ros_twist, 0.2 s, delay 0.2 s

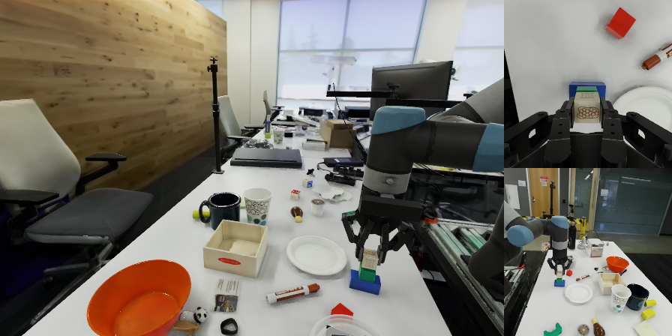R 311 75 92, 0 1 -100, 100 -6 0, 27. Camera 445 553 437, 24 -91 -34, -97 -26 1

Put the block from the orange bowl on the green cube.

twist: {linear: {x: 0.000, y: 0.000, z: 0.004}, angular: {x: 0.00, y: 0.00, z: 0.00}}
gripper: {position: 0.050}
